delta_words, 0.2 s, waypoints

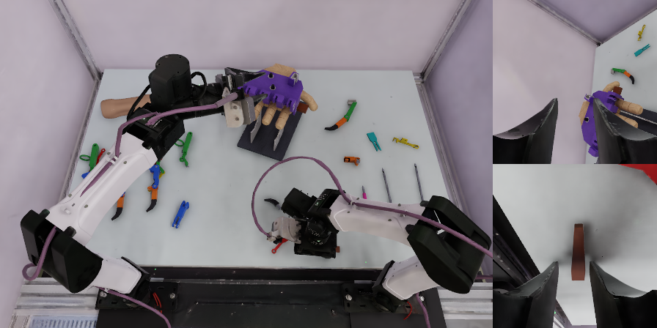R 195 944 295, 1 100 -2, 12 1 99, 33. L 21 553 509, 96 6 28, 12 79 -60, 37. Camera 958, -1 86 51, 100 1 0

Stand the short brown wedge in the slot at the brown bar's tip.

R left 5 down 4 away 4 tipaway 1 tipleft 1 open 1 L tipaway 0 open 1
